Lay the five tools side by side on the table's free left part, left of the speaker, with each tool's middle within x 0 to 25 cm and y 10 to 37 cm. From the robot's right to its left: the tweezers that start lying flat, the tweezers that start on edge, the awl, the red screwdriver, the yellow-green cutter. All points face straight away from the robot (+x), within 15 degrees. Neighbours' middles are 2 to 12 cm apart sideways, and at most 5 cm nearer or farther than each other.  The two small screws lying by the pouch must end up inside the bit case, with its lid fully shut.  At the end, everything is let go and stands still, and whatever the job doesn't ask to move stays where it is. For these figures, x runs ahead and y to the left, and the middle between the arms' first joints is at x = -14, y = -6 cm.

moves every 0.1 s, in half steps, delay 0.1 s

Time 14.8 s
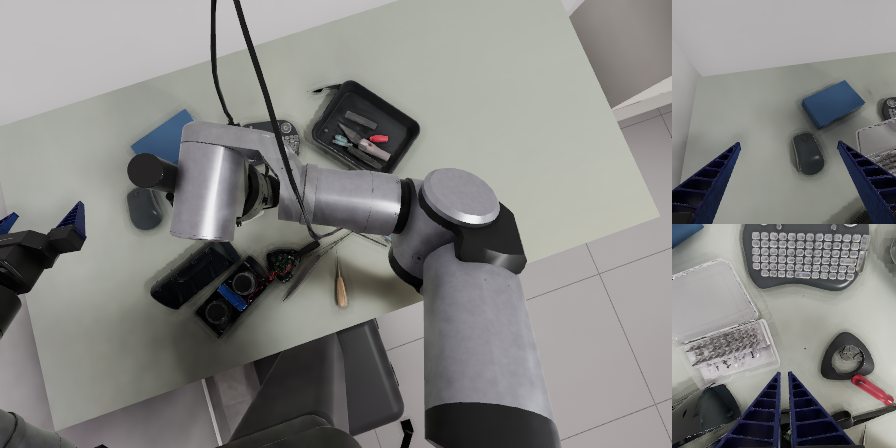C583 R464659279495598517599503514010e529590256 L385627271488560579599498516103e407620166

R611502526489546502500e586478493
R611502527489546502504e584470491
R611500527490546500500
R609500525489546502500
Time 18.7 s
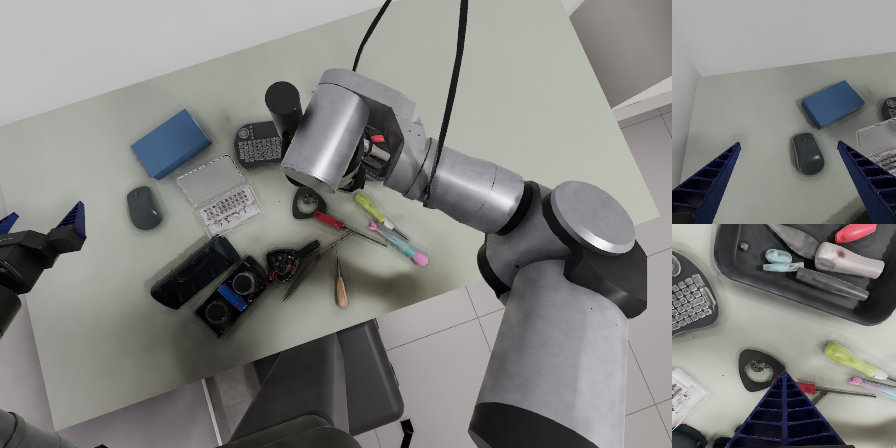C583 R493658285499599510598503480001e551585253 L385627271488560579599498516103e407620166

R387498474512450501500
R385498472510450500500
R385498472511450498500
R389502474513450499500e412494517
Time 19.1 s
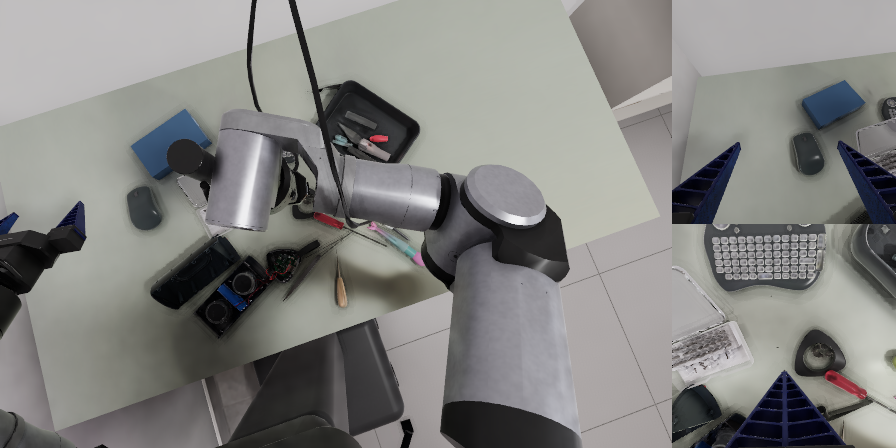C583 R468658279494598517598503518001e534588257 L385627271488560579599498516103e407620166

R391508475513450499500e413492511
R427532485509468498500
R463552491504486499500
R492552498
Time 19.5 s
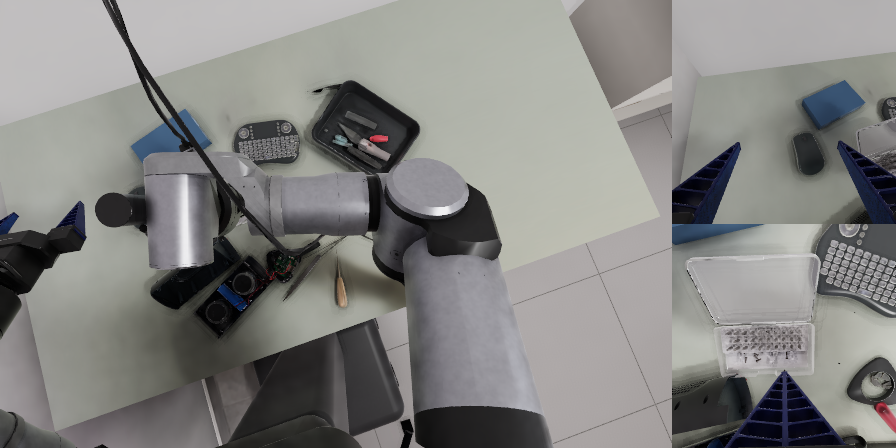C583 R449662275488597522589501546001e520588258 L385627271488560579599498516103e407620166

R498542498
R502526500
R502516498
R502508500500500500514
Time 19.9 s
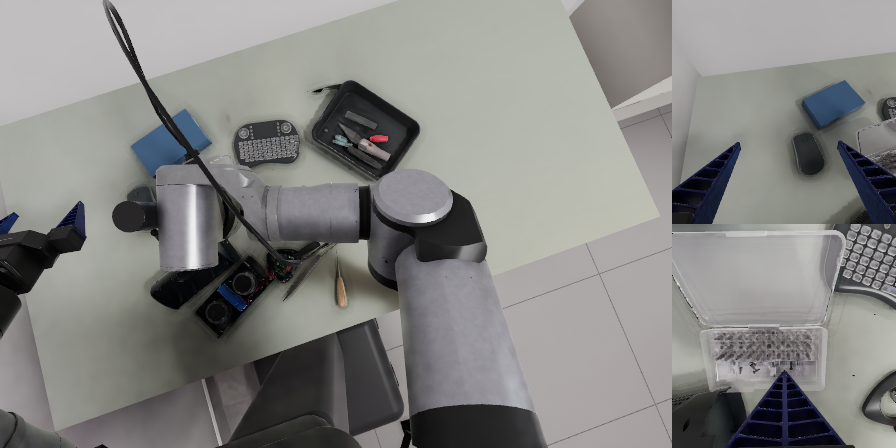C583 R448669275488597522589500547001e518591256 L385627271488560579599498516103e407620166

R502504500498500500510
R502502500500500500505
hold
hold
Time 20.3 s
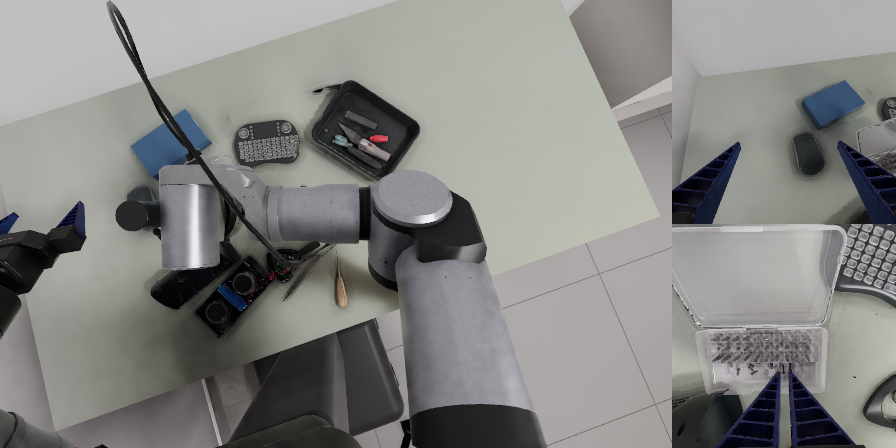C583 R449670275488597522589500546010e518591256 L385627271488560579599498516103e407620166

hold
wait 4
R500484500
R500466500
R494444515500500500500
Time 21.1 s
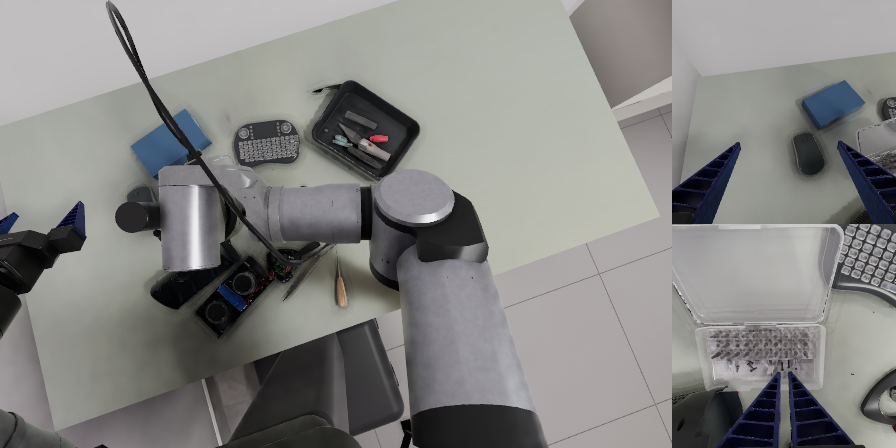C583 R449669274489597521589500547010e518590257 L385627271488560579599498516103e407620166

R493434529
R493450556498500500506
R493470574496500499506
R495480583498502500506
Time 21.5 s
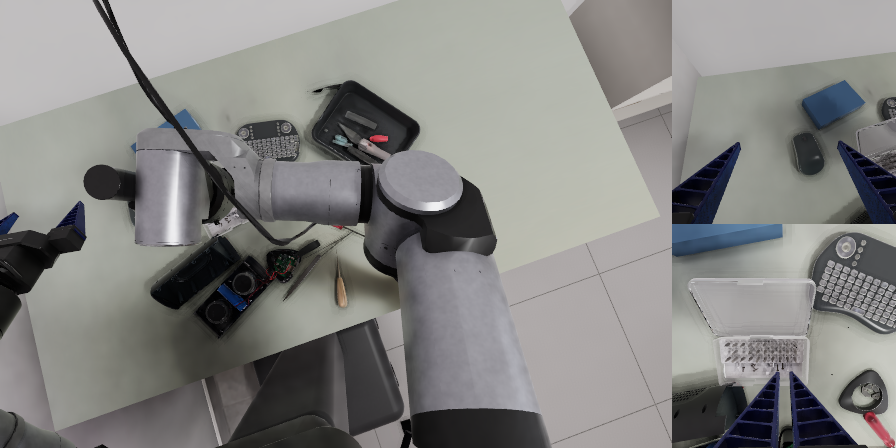C583 R449659282489597520588500548014e517585260 L385627271488560579599498516103e407620166

R492482580
R492500560498502500500
R494518542
R495528521
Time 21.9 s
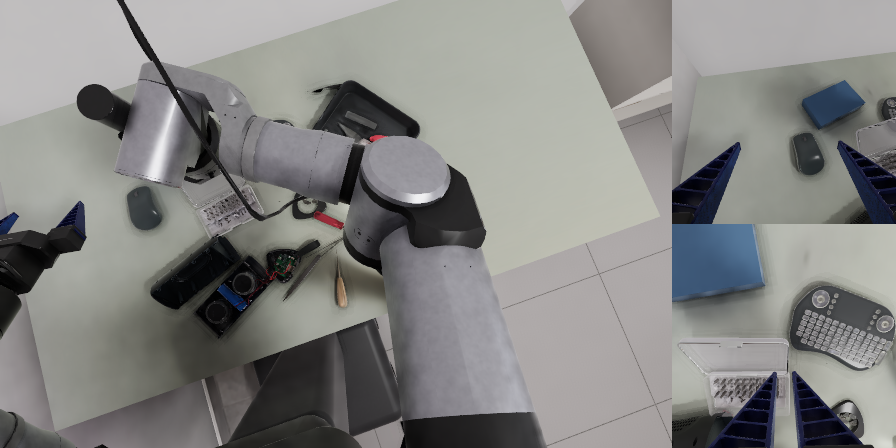C583 R447658296490598519588500548018e511580262 L385627271488560579599498516103e407620166

R498526510
R497518503
R500512502
R500506502
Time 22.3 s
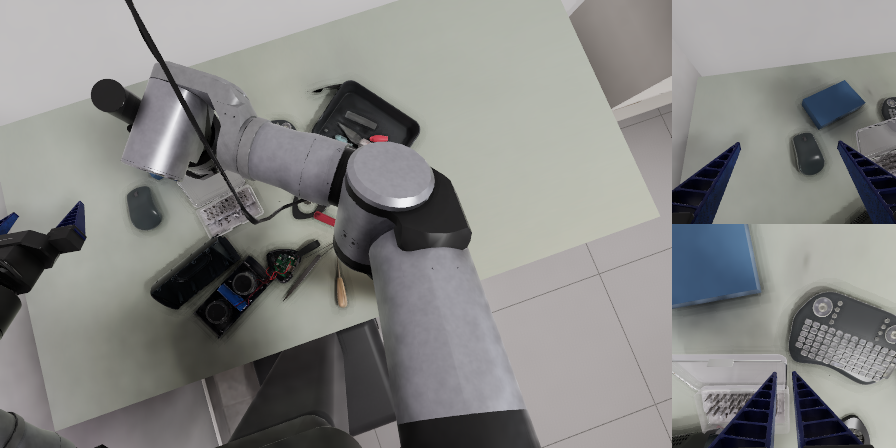C583 R446662298490598518588501547018e509581261 L385627271488560579599498516103e407620166

hold
hold
hold
hold
R500500500500500500482
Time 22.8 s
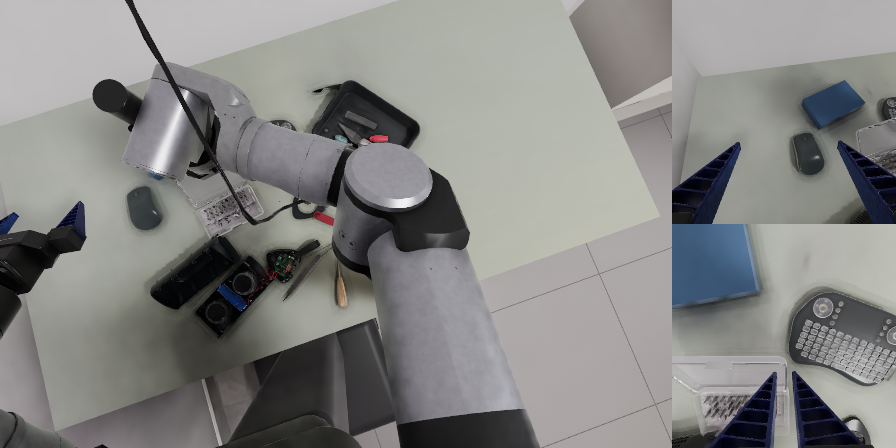C583 R447663298490598518588500547018e508581261 L385627271488560579599498516103e407620166

R500500500500500500482
R500500500500500500495
hold
hold
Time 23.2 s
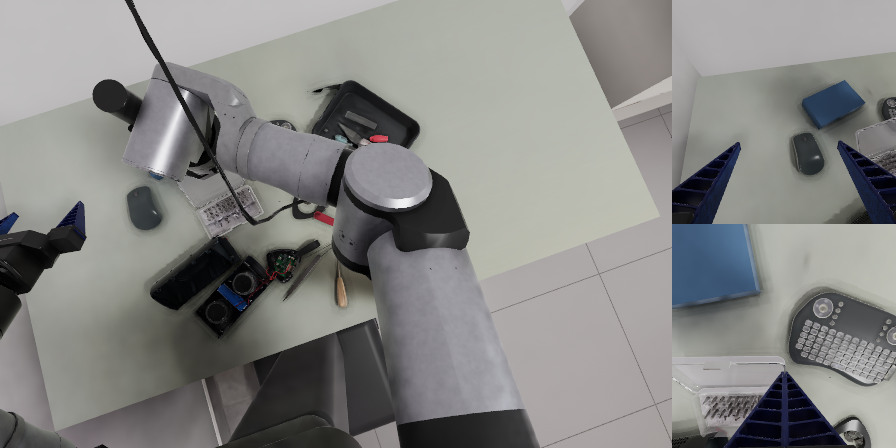C583 R447663298490598518588500547001e509582261 L385627271488560579599498516103e407620166

hold
R501496496511500505499
R503492495520500511499
R504490484533498518499
R504488482542498522499
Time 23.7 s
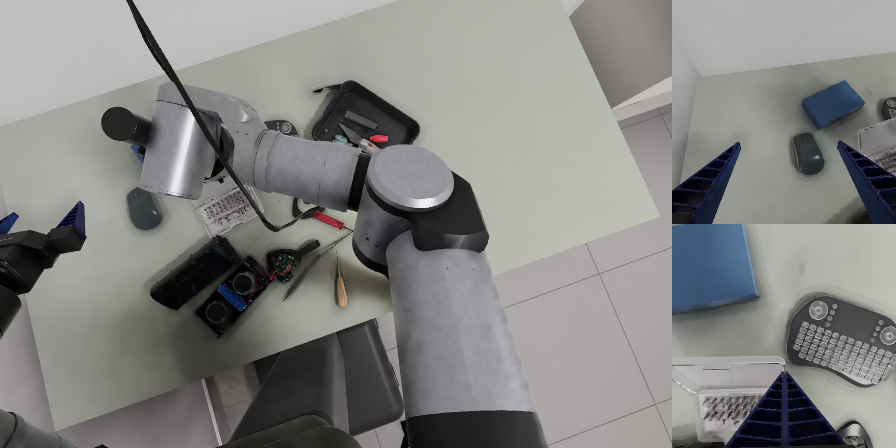C583 R447661299485594530589500546001e516584260 L385627271488560579599498516103e407620166

R505490468544496524499
R506490466546496525499
R506494466544496524499
R508498467540496523499
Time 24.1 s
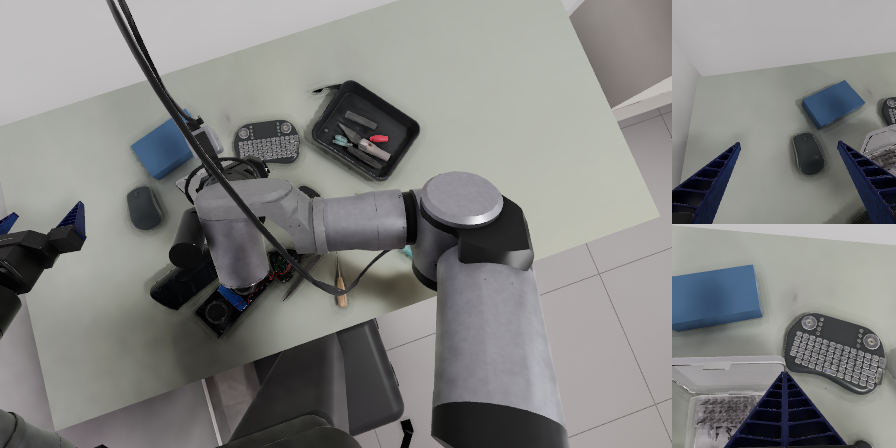C583 R449658297469573561589499546001e532592254 L385627271488560579599498516103e407620166

R509502471529498517499e539546445
R507506477520498511499e525536454
R503504488509500506515
R501504494500500502515
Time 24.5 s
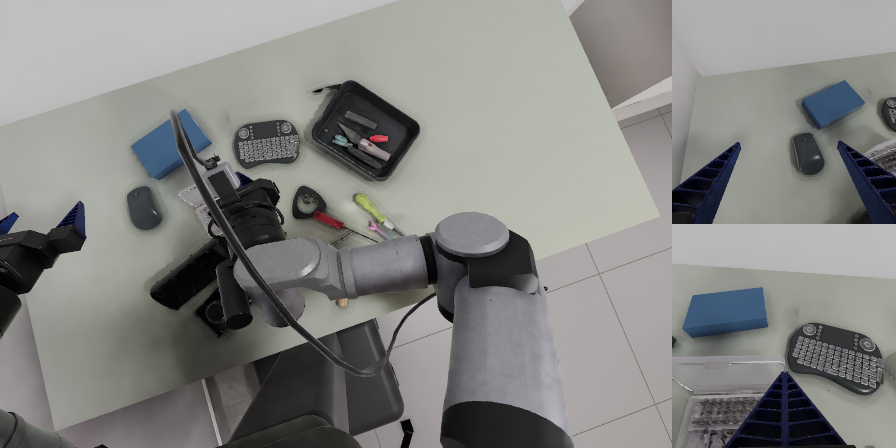C583 R450657293461554574588499547003e539600245 L385627271488560579599498516103e407620166

R500502498500500502510
hold
hold
hold
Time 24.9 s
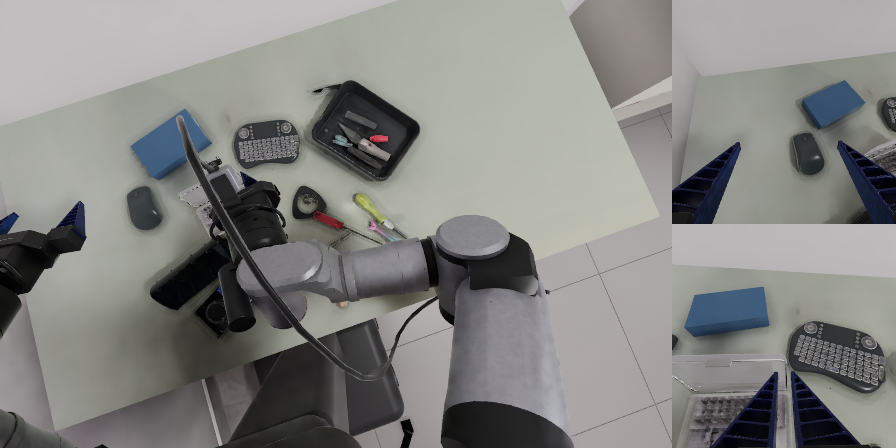C583 R450658292460554574588500547015e540601245 L385627271488560579599498516103e407620166

hold
R504494491
R510488482
R504472481489498495500
R500458484479498493500
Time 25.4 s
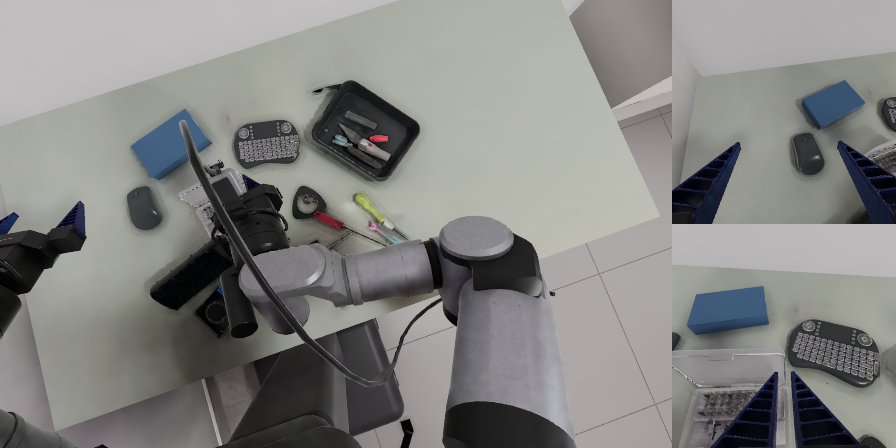C583 R452657289461557573588500547015e541599245 L385627271488560579599498516103e407620166

R482438506474498496494
R474444515467496492494
R462454530467498492495
R455472537467498490500
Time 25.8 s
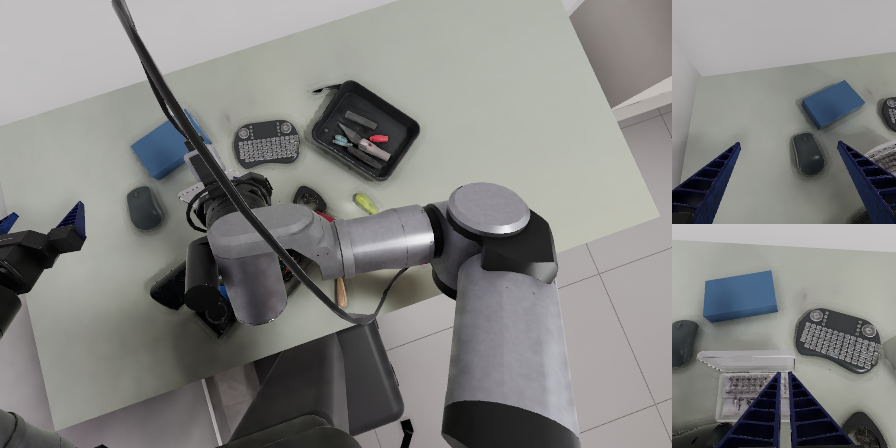C583 R449649288464575556587505549009e536592254 L385627271488560579599498516103e407620166

R453490536465498490500
R453498536465500490500e421474521
R462518524463500490494e420484510
R469534509460500489494
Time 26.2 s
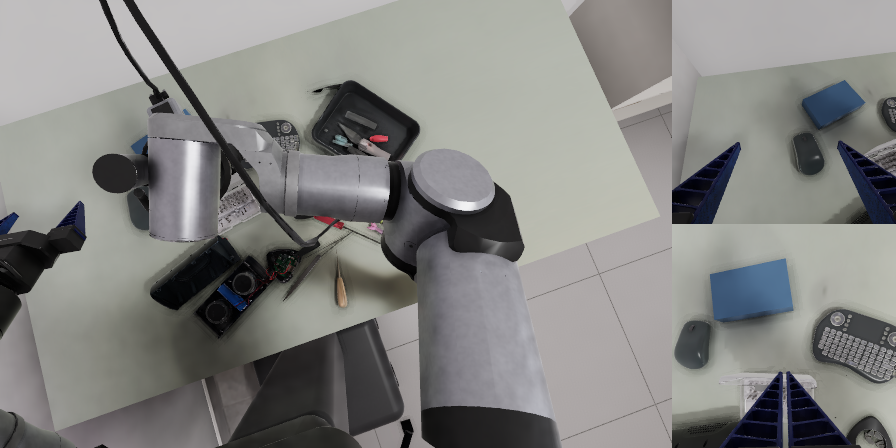C583 R439648293470590532586511549003e522585260 L385627271488560579599498516103e407620166

R485540493463500490500
R494536480467502490500
R508518465483502494500
R518496459
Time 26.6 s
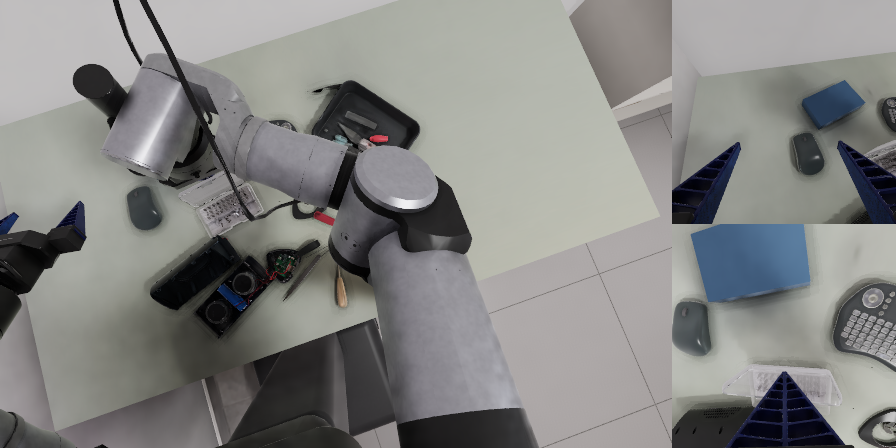C583 R436656289477597508587517546000e510583260 L385627271488560579599498516103e407620166

R521498452
R524504450
R523514452
R523524454
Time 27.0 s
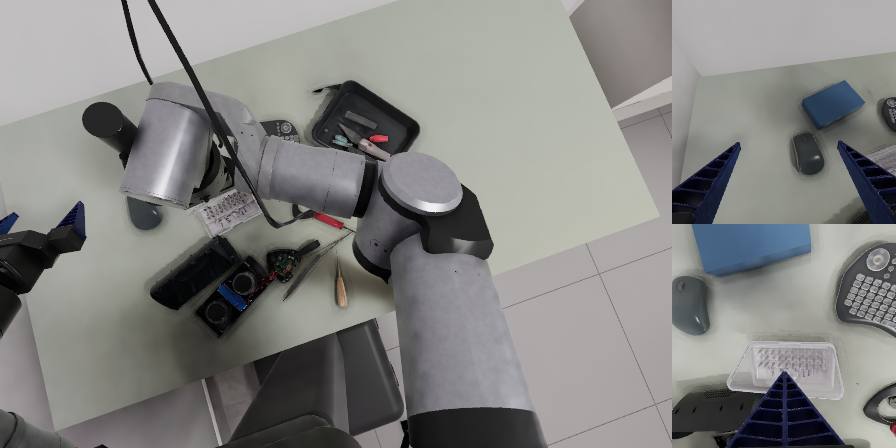C583 R441656280477597508587517546000e517586259 L385627271488560579599498516103e407620166

R520534459
R516542467
R511540478
R509536486
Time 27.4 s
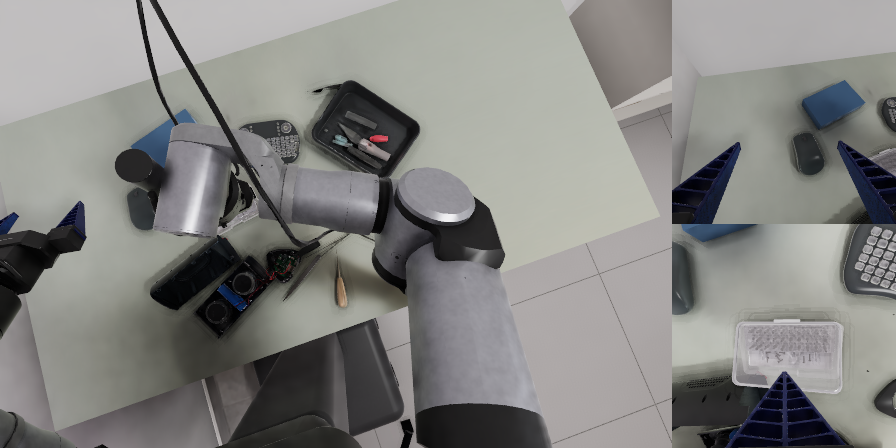C583 R445663273477597508587517546000e522591257 L385627271488560579599498516103e407620166

R504526493
R503518495
R500508498
R500506500
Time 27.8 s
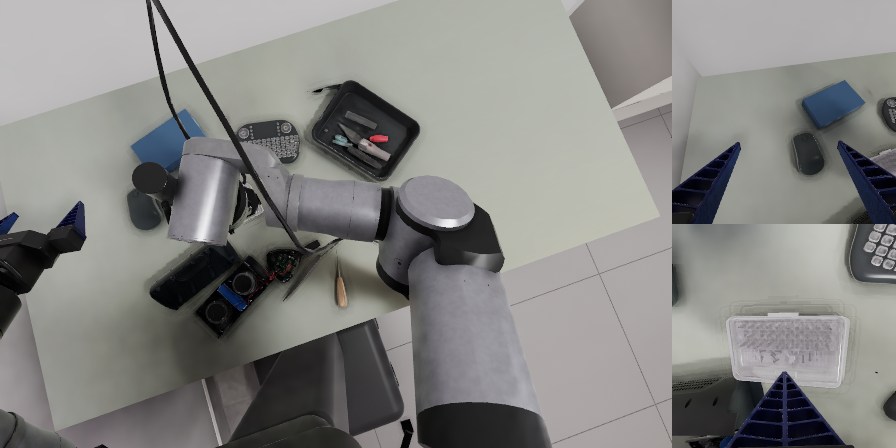C583 R445667271476597508587518546000e523593255 L385627271488560579599498516103e407620166

R500504500
hold
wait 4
R512478494
R523454489
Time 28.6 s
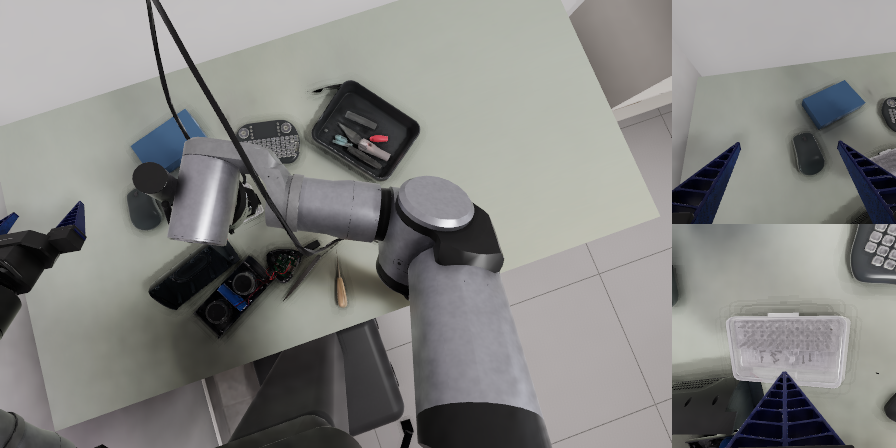C583 R446667271477597508587517546000e523593255 L385627271488560579599498516103e407620166

R541454493495538497514
R558466497487576495507
R572480500487586493500
R577484505487586493500
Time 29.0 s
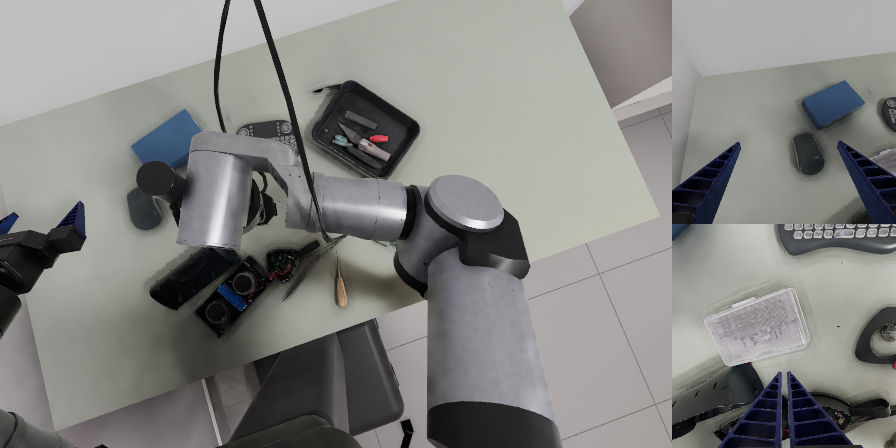C583 R457659270484598509598515509006e530592255 L385627271488560579599498516103e407620166

R577488503485586493505
R577488505485588493505
R573490502487588493506e549490493
R573492502487588493500e552482498
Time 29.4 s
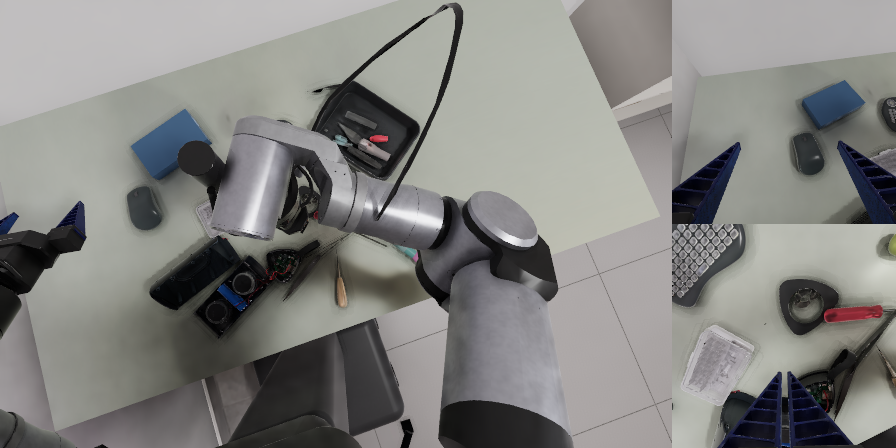C583 R473657270495600505582507444009e539594251 L385627271488560579599498516103e407620166

R575494505490586498506
R575496505495588505500
R575498503498588510505
R575498503502588511500e593480443
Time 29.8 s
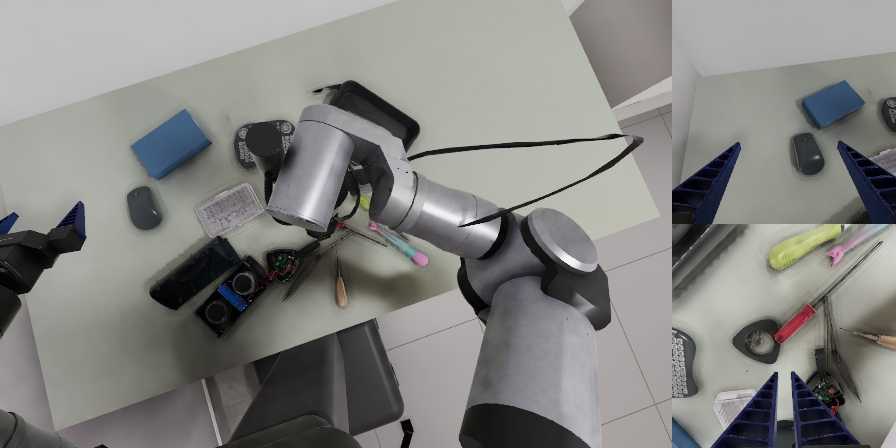C583 R489656271497600501529501404016e553592245 L385627271488560579599498516103e407620166

R577500503502588511505e590472439
R578500501502586511500
R584504503502590511505
R587506504502590511500
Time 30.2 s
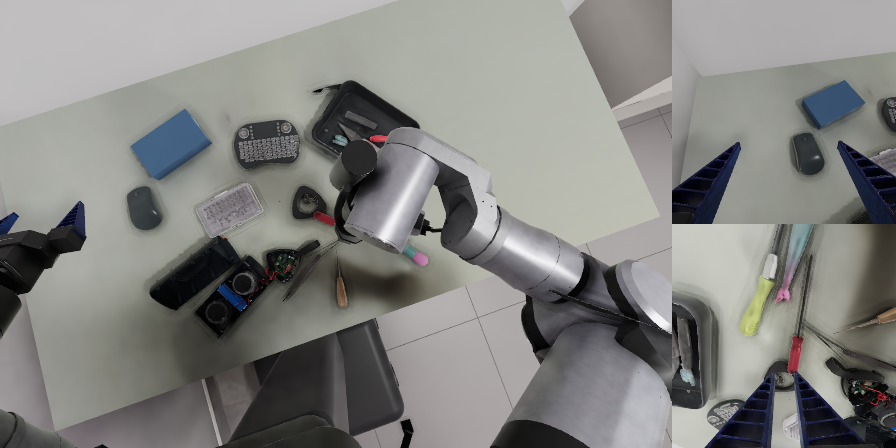C583 R505656272491599506462502408022e570590231 L385627271488560579599498516103e407620166

R571516504503568507500
R552526504503546505500
R531528501501522504500
R521528499500506500500
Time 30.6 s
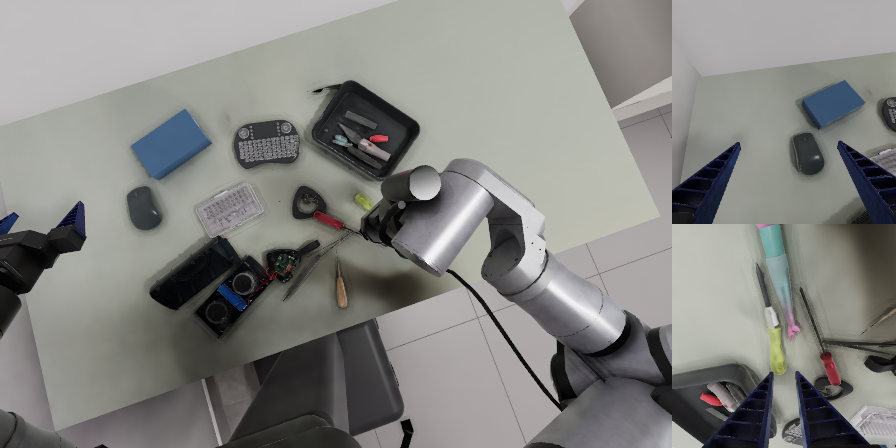C583 R518660272489599512426500433024e577590217 L385627271488560579599498516103e407620166

R512516503
R504506501
hold
hold
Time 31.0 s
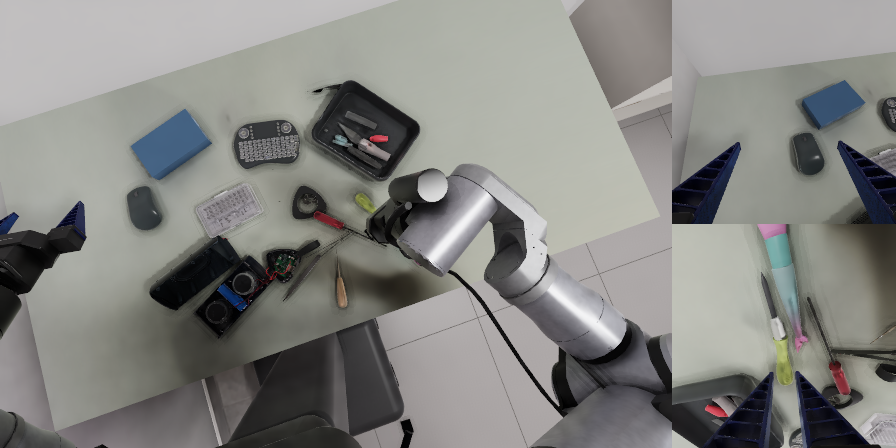C583 R520663273490599512424500435024e577590215 L385627271488560579599498516103e407620166

hold
R497512505500496500500
R493524511500492500500
R495534511500494500500
R495540511500494500500
R497534505
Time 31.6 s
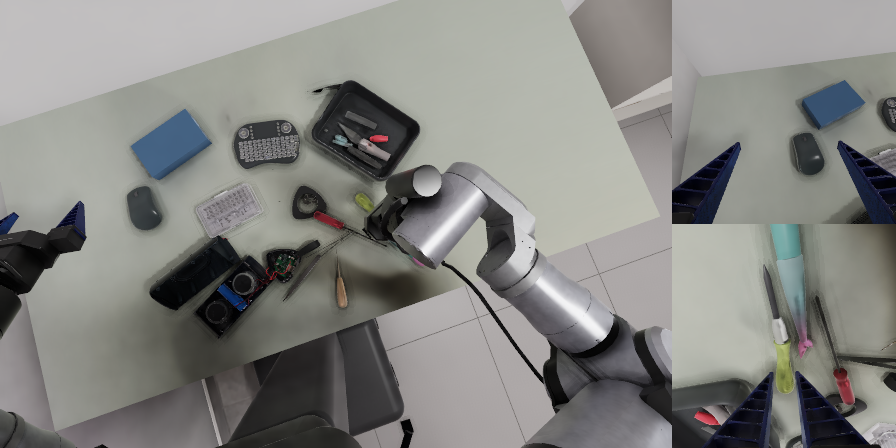C583 R519668274489599511428500431024e575592216 L385627271488560579599498516103e407620166

R500526502
R500516502
R500510500
R500504502
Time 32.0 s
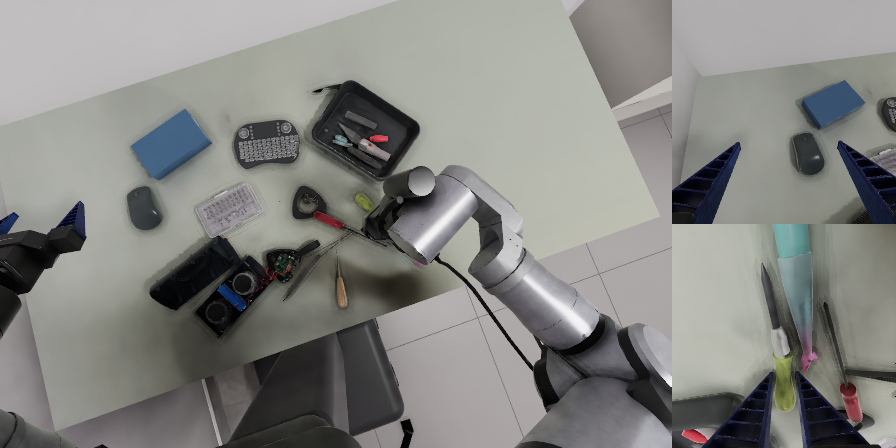C583 R519673275489599511428500430024e574594216 L385627271488560579599498516103e407620166

hold
hold
hold
R500500502500500500475
R500500502500500500475
